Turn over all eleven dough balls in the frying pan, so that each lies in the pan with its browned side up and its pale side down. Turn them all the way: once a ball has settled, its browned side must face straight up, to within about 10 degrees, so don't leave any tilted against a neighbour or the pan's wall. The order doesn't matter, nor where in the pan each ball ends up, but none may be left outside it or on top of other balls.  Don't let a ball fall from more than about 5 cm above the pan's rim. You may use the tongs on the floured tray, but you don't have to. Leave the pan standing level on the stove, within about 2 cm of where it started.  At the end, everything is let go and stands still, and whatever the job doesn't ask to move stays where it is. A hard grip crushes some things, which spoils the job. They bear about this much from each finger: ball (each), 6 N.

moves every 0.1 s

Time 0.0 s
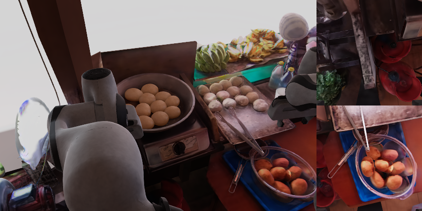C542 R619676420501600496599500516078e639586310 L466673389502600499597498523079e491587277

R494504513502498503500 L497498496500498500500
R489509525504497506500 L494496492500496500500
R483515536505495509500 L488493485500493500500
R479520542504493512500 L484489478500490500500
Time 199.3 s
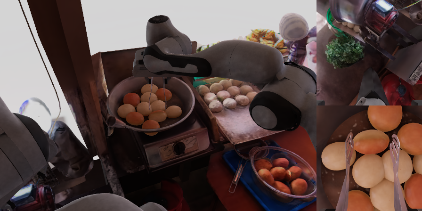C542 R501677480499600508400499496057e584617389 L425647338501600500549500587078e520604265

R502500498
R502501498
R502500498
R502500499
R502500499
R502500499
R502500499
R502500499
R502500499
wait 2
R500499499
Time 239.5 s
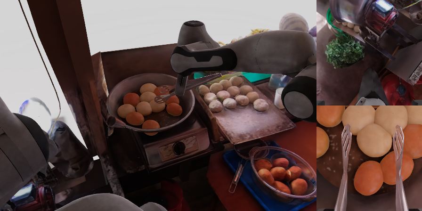C542 R524680473491600500519502598059e597599379 L425647338501600500549500587078e520604265

R499519509501494492500
R496525506501497494500
R496525504501498495500
R496517503502498496500
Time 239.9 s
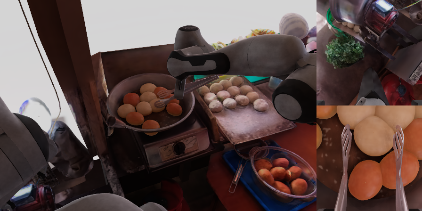C542 R524687475494600498516503599059e594603382 L425647338501600500549500587078e520604265

R495513503503498497500
R495510503503498497500
R496509502503499498500
R497508502503499498500
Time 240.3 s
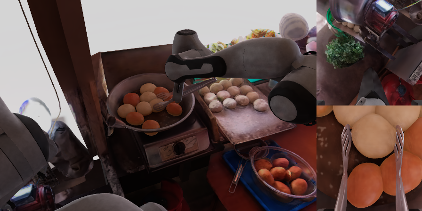C542 R522691475495600498515503599059e592605383 L425647338501600500549500587078e520604265

R497509502503499498500
R496509501502499498500
R496509501502499498500
R497507501502499498500
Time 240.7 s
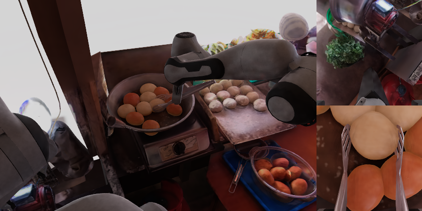C542 R522693475495600498515503599059e592606384 L425647338501600500549500587078e520604265

R497505502503499498500
R498502501503499498500
R498500501503499498500
R499499501502499498500
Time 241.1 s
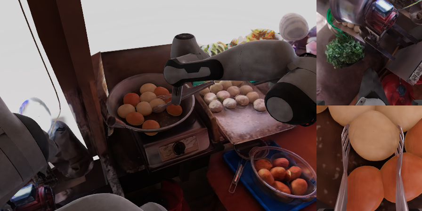C542 R521694476495600498515503599059e591606384 L425647338501600500549500587078e520604265

R499499501502499498500
R499500500502500498495
R500500500502500498495
R500501500501501499495
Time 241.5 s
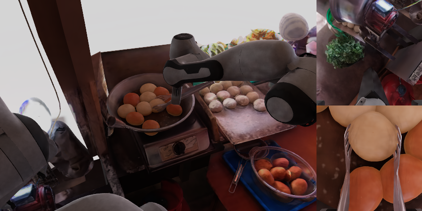C542 R521694476496600500513501599053e591606384 L425647338501600500549500587078e520604265

R500501500501501499495
R500501500500502500495
R501501500500501500495
R501500500500501500495
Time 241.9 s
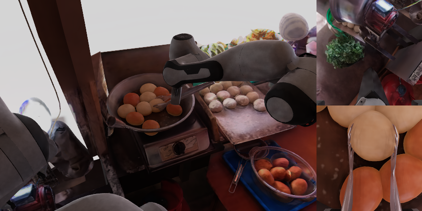C542 R521694476497600500514500599049e591606384 L425647338501600500549500587078e520604265

R501500500500501500495
R501500500500500500495
R501500500500500500509
hold
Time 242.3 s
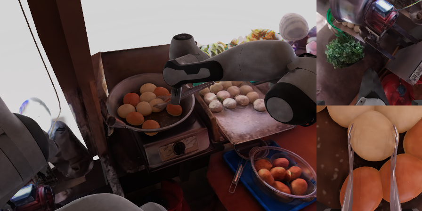C542 R521694476497600500515500599049e591606384 L425647338501600500549500587078e520604265

hold
hold
hold
R498483500499500494500
R495467501498500489500
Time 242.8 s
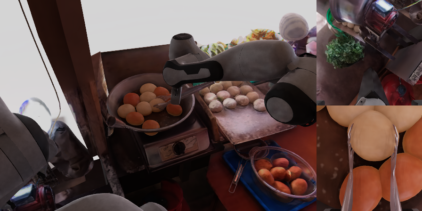C542 R521694476497600500514500599049e591606384 L425647338501600500549500587078e520604265

R492454500497500485500
R488448501497499483500
R488450502498497482500
R489454502498495480500
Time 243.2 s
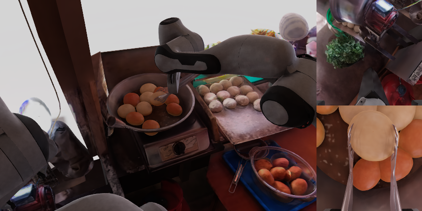C542 R520679475513599498514501599049e589608384 L425647338501600500549500587078e520604265

R492463500499490480500
R495470499499485481500
R496480498499479483500
R499487497499475485500
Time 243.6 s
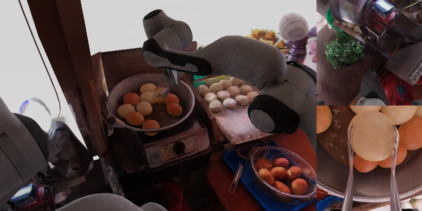C542 R519669475533594502500499600049e583616386 L425647338501600500549500587078e520604265

R497491497499474486500
R497491497500473487500
R495491497500473487500
R493491498501473487500
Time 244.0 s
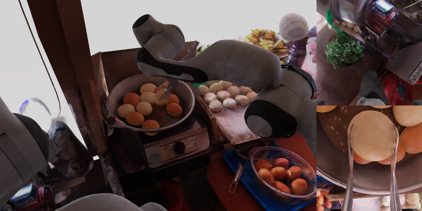C542 R518667475543589513474498597049e580617384 L425647338501600500549500587078e520604265

R491492498501473488500
R490494498502473488500
R491495497503473488500
R492495495503473488500
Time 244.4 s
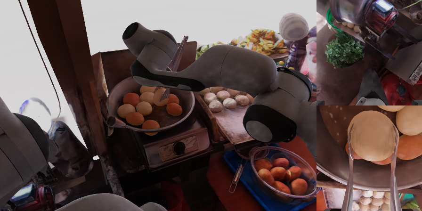C542 R513666476547583530450497587049e578617380 L425647338501600500549500587078e520604265

R493494492503473489500
R495492490504473489500
R498490488504473490500
R500490485504473490500
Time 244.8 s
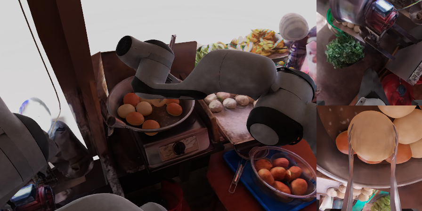C542 R508666476545576547431496572049e577614376 L425647338501600500549500587078e520604265

R503491483505474490500
R505492481505474490500
R507494478506474491500
R509495476506474492500
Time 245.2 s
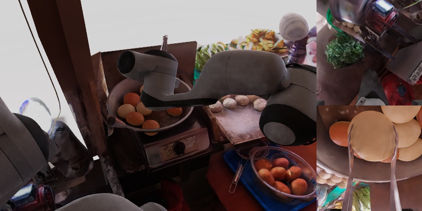C542 R504664473535566567413497549049e582606370 L425647338501600500549500587078e520604265

R512495475506474492500
R515495474507474493500
R516495473507475494500
R517496472508476496500
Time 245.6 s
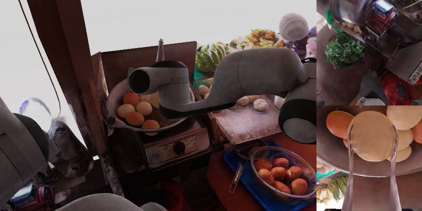C542 R503664468518556581403500523049e588598365 L425647338501600500549500587078e520604265

R518497472508476497500
R519497472508476498500
R520498472508477499500
R521497473508477500500
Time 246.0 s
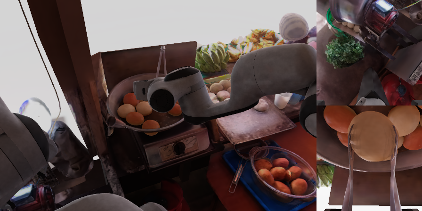C542 R504664462496546589400501496049e596592361 L425647338501600500549500587078e520604265

R521497474509478501500
R522497474509478502500
R522500475511481503500
R521503475512483504500
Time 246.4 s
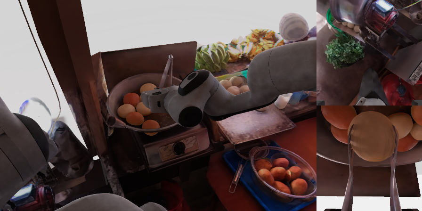C542 R507665458476536590403501474049e602588360 L425647338501600500549500587078e520604265

R519515475515489505500
R517525475517493507500
R514523479516497506500
R511527479517499507500
